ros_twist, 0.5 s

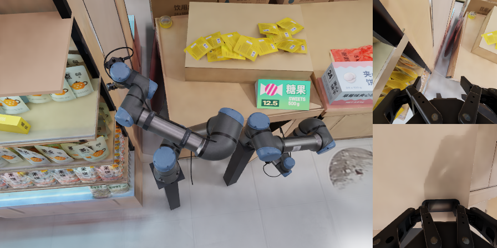R 81 -513 469, 98 20 0, -20 98 0, 49. L 366 341 1340, 47 1 -88, 4 -100 0, 87. Camera -491 361 2463, 42 -18 -89, -39 -92 0

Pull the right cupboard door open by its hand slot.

right_twist: {linear: {x: -0.007, y: -0.002, z: 0.000}, angular: {x: 0.00, y: 0.01, z: 0.03}}
right_gripper: {position: 0.056}
left_twist: {linear: {x: 0.000, y: 0.000, z: 0.000}, angular: {x: 0.00, y: 0.00, z: 0.00}}
left_gripper: {position: 0.088}
